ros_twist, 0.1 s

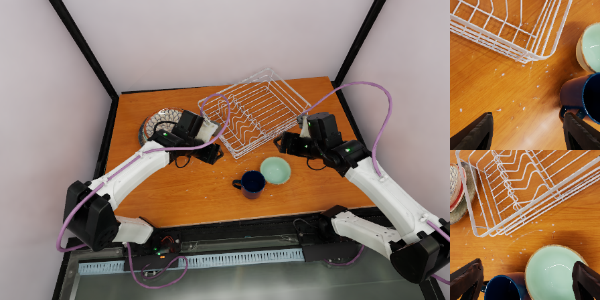R 257 -177 210, 60 39 -70, 5 -89 -46, 71. L 265 69 171, 31 -51 -81, -63 -74 22, 53. Camera -161 36 883, 52 -1 -86, -6 -100 -3

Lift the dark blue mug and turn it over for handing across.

right_twist: {linear: {x: 0.008, y: -0.003, z: -0.001}, angular: {x: 0.54, y: -0.11, z: 0.00}}
right_gripper: {position: 0.064}
left_twist: {linear: {x: -0.059, y: -0.088, z: -0.034}, angular: {x: 0.28, y: -0.03, z: -0.40}}
left_gripper: {position: 0.044}
